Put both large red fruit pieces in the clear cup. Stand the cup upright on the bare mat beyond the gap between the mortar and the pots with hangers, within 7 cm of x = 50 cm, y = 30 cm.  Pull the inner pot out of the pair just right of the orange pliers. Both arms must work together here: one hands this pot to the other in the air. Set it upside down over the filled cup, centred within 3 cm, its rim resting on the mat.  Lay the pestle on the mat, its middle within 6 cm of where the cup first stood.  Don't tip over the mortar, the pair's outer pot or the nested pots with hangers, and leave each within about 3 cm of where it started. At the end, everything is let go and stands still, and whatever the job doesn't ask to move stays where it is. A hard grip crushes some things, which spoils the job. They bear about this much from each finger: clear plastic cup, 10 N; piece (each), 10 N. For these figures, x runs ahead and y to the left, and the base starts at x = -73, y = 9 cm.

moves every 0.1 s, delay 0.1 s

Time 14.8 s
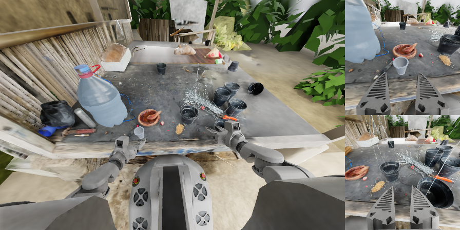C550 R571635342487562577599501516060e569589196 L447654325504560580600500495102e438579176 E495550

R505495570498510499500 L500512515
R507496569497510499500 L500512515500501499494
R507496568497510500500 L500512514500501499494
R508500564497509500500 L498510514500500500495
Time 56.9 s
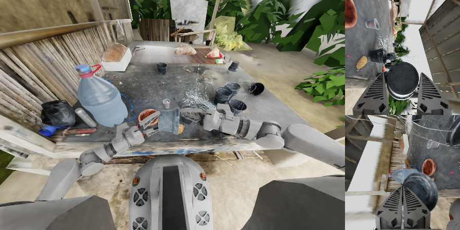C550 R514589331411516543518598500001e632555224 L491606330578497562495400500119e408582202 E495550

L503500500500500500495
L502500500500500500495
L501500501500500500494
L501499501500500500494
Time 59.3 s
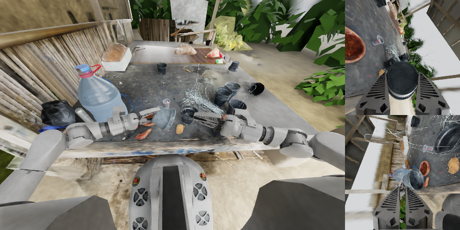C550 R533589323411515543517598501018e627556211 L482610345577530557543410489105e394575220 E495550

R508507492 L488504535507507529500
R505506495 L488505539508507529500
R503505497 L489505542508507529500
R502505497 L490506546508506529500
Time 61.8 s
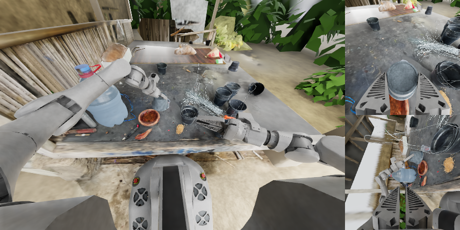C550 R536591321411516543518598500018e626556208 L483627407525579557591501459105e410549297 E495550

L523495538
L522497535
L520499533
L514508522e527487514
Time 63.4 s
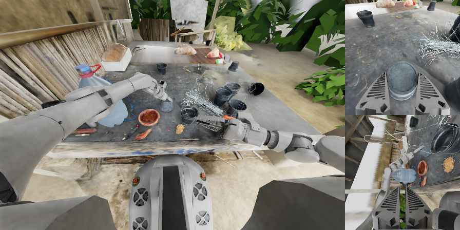C550 R536591321411516543518598500018e626556208 L493651425525578557591501459105e434547310 E495550

L501503500
L501502500499500500516
L501501500499500500516
L501499500500500500511e501504499
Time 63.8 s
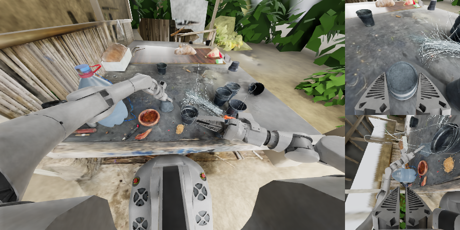C550 R536591321411516543518598500018e626556208 L493652425525579556591500459117e434548310 E495550

Le499505498
L502503496
L501501499
hold
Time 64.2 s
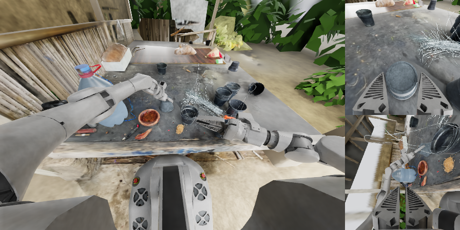C550 R536591321411516543518598500018e626556208 L493652424525579557591501459119e434548310 E495550

hold
hold
hold
hold
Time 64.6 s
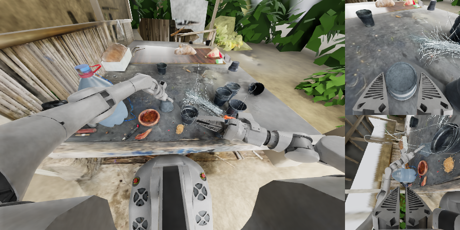C550 R536591321411516543518598500018e626556208 L493652425525578557591500459119e435548310 E495550

hold
hold
L500497500
L500494499
L500486498
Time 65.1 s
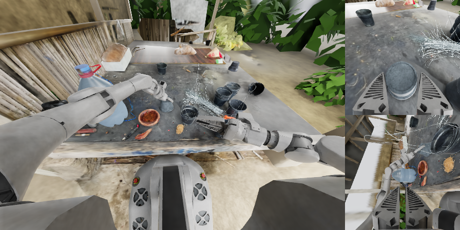C550 R536591321411516543518598500018e626556208 L493651424525579556591500459119e433548309 E495550

L500480497
L498475491
L496473487
L493476477
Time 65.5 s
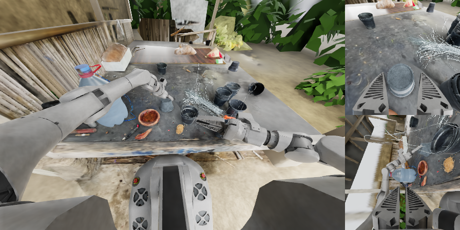C550 R536591321411516543518598500018e626556208 L493643422525578557591500459119e428548308 E495550

L490477469
L488479463
L487480461
L488484465
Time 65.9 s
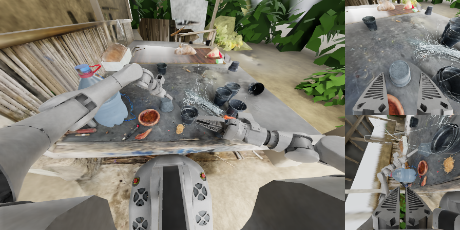C550 R536591321411516543518598500018e626556208 L490632410526578557591500459119e416551301 E495550

L490487470
L493491479
L495494487
L497498494
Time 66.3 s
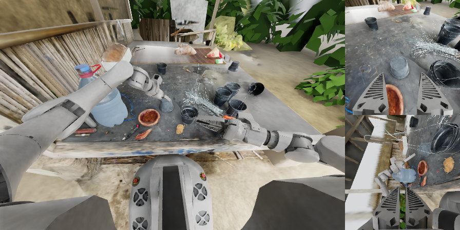C550 R536591321411516543518598500018e626556208 L487627400525578557591500459119e409553295 E495550

L499499497e496494500
Le497494501
L499496503
L500497502
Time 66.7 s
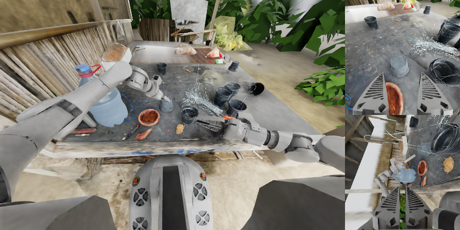C550 R536591321411516543518598500018e626556208 L486627399525579556591500459119e408552295 E495550

L500498501
L500498501
hold
hold
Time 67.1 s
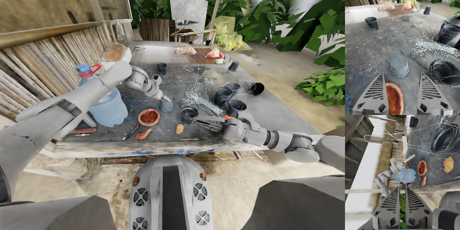C550 R536591321411516543518598500018e626556208 L486627399525579557591500459119e408552295 E495550

hold
hold
hold
hold
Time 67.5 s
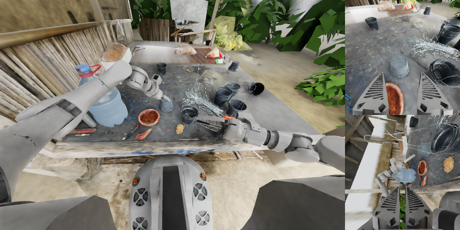C550 R536591321411516543518598500018e626556208 L486627399525579557591500459119e408552295 E495550

hold
hold
hold
hold
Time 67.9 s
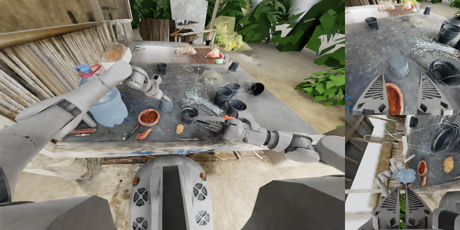C550 R536591321411516543518598500018e626556208 L486627399525579557591500459119e408552295 E495550

hold
hold
hold
hold
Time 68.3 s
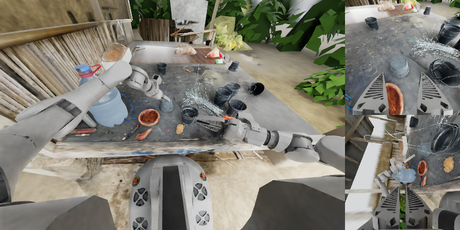C550 R536591321411516543518598500018e626556208 L486627399525579557591500459119e408552295 E495550

done
